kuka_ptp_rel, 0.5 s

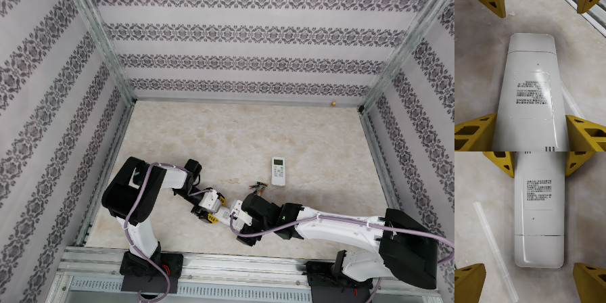R joints 65 86 43 -20 -3 -2, 135 -1 54, 15 43 -89, 93 -37 -2, 73. L joints -20 105 42 -30 56 97, 185 95 18, -30 -76 -57, -92 39 -4, 53. Camera -88 45 872, 53 3 -85, 5 -100 -1

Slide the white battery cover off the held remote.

R: PTP_REL {A1 0.04, A2 -0.05, A3 -0.67, A4 0.97, A5 0.15, A6 0.36}
R: GRIP(72.4)
L: PTP_REL {A1 0.07, A2 0.06, A3 0.03, A4 0.06, A5 -0.13, A6 -0.10}
L: GRIP(38.2)
